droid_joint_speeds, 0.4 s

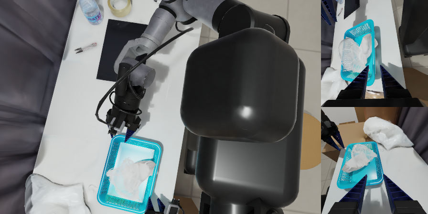R joints -47 -46 60 -110 -67 37 -108, 331 66 142, 15 79 -59, 98 -18 0, 50. L joints 40 91 -17 -123 -25 -14 75, 169 276 91, 30 -59 -74, -90 8 -43, 36. Camera 173 74 1059, 2 -16 -99, -99 -14 0

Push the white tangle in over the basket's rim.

[0.00, 0.00, 0.00, 0.00, 0.00, 0.00, 0.00, 0.51, 0.26, 0.01, 0.26, -0.01, 0.05, -0.07, 0.05, 0.65]
